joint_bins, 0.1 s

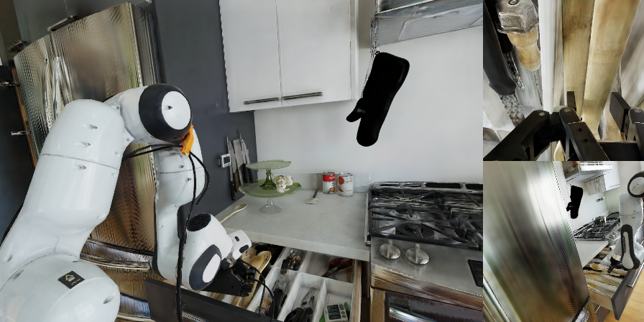R joints -2 24 -3 -155 1 211 -11, 499 -54 -93, 50 -9 -86, -4 99 -12, 36. Camera -137 -413 454, 87 46 -17, 45 -89 -9

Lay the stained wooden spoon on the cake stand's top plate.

128 128 128 128 128 128 128 107
